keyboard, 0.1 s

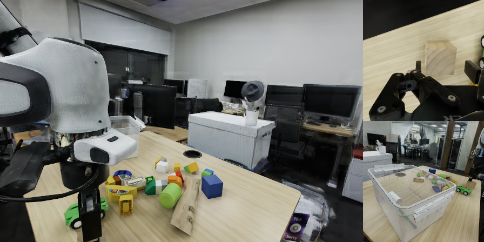R -162 303 285, 0 100 0, -49 0 87, 74. Camera 371, 1 24 97, 100 -5 0

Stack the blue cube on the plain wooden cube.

> d19 r10 w15 e1
